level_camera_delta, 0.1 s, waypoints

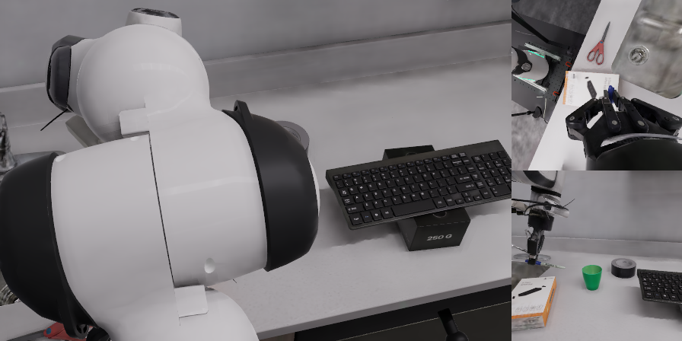R -196 746 601, -18 93 -31, -62 14 77, 13. Camera 874, 1 72 69, 100 -1 0

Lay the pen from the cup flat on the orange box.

R479535468519502488488
